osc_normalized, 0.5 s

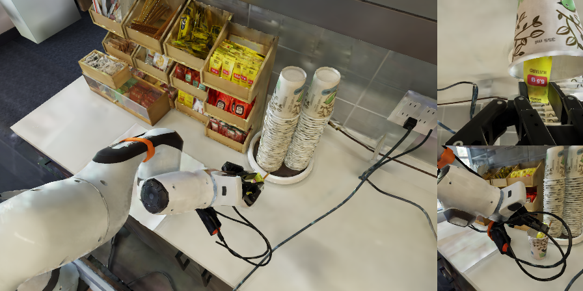R 532 -352 136, 72 -33 -61, 41 91 0, 31. Camera 170 -472 836, 47 32 -82, 57 -83 0

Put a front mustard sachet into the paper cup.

[-0.003, 0.001, -0.079, 0.004, -0.002, -0.006, 0.32]
